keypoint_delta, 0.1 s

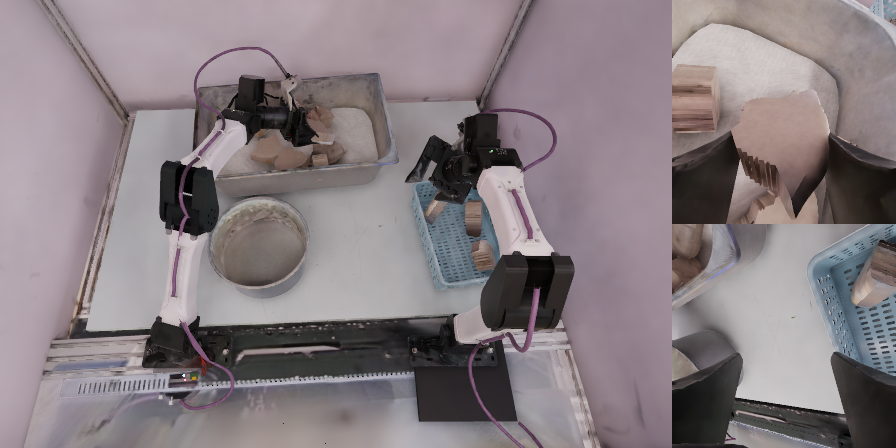R 214 778 506, -29 81 50, 85 46 -25, 83. L -57 826 711, 90 34 28, 38 -29 -88, 68. Camera 966, 1 89 46, 100 -1 0

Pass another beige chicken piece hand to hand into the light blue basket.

R495486537463437511440489524 L512467498499485500518470487
